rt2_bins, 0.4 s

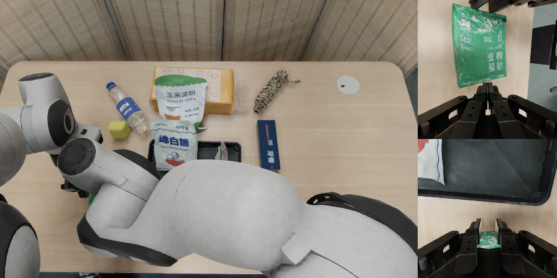R 384 227 77, 3 0 -100, -99 -10 -3, 22. L 381 347 79, -54 -10 -84, -83 -7 55, 1. Camera 216 -9 884, 39 3 -92, 7 -100 0

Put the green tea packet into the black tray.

0 129 122 123 127 128 129 189 128 125 123 127 129 127 255
